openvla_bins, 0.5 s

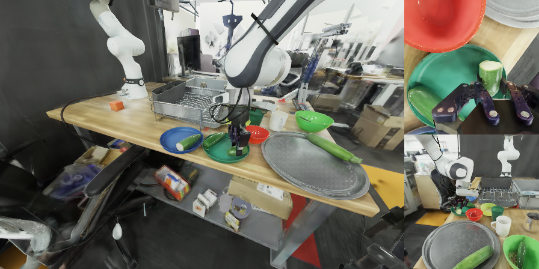R 128 59 518, 3 96 29, 19 28 -94, 35. Camera 359, 2 -84 -54

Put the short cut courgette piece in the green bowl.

174 50 109 135 150 139 0
